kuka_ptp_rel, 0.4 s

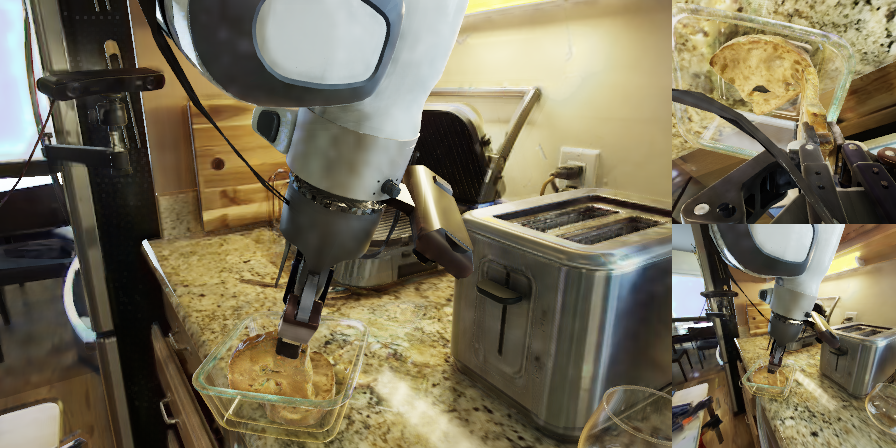R joints 52 -31 -64 -151 -13 125 -145, 358 -4 118, -17 31 -93, -55 -82 -18, 12. Camera 217 -352 345, 46 84 -30, 87 -49 -2

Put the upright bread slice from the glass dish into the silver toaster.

PTP_REL {A1 -7.81, A2 -4.56, A3 11.06, A4 2.50, A5 0.49, A6 -3.19, A7 19.85}
GRIP(11.2)
